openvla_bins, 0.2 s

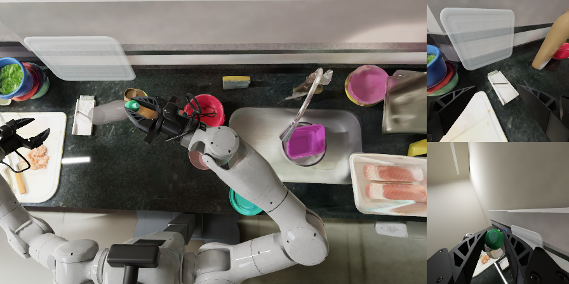R -209 -91 654, -90 -43 2, 40 -80 45, 30. L -696 -67 1016, 44 -58 69, 86 50 -13, 90. Camera 1173, -1 -17 -98

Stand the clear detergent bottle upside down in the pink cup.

128 128 128 128 128 128 50 139 122 124 140 122 139 255
